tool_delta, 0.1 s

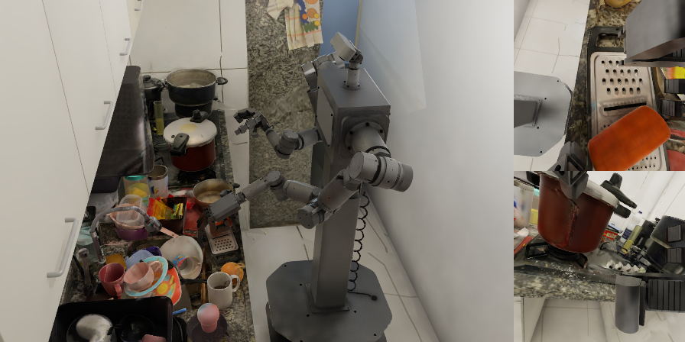R -74 1127 1994, -94 33 -9, -1 -29 -96, 124, tips -61 -28 152, -103 -170 146, -79 -190 142, -5 -90 64. L -127 1275 1463, 28 95 14, -67 29 -68, 123, tips -62 50 146, -91 186 128, -71 214 122, -11 105 32. Camera 1316, 0 56 83, 100 0 0

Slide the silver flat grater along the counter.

R500500500 L509492504500502504501t500501500i500500500m500500500r500500500
